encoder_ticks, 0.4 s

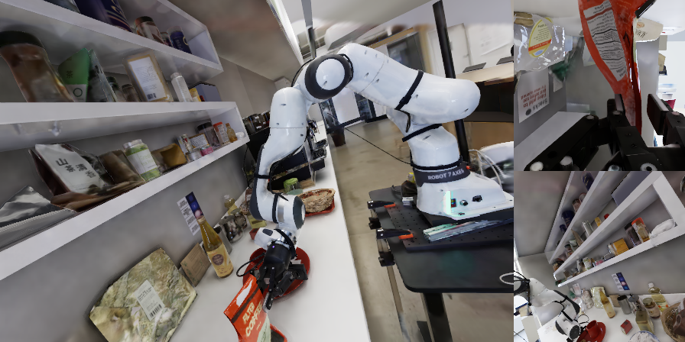R joints 22 44 -1 -116 114 106 -160, 514 421 131, 12 98 -14, -99 12 1, 29. Camera 235 762 530, 41 -89 -20, -88 -32 -36
2297,2554,2034,726,3348,3259,229,29

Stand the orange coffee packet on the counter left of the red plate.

2311,2526,2005,701,3345,3238,244,88
